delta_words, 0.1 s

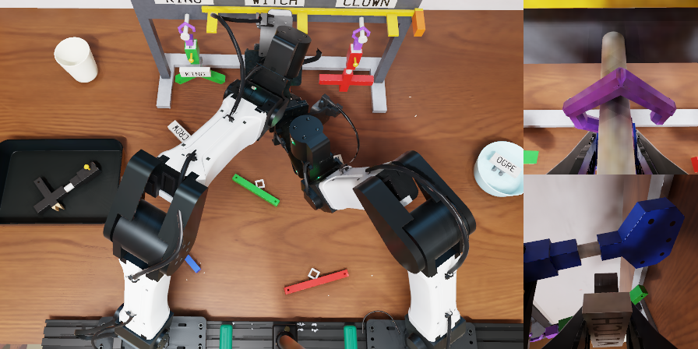R 22 781 455, -36 19 91, -3 98 -22, 22. L 23 720 518, 3 53 85, 100 -1 -3, 23. Camera 892, 0 94 34, 100 0 0

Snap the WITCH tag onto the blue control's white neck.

R down 8 away 9 cw 1 tipright 1 close 17 L down 2 near 1 tipaway 0 close 17
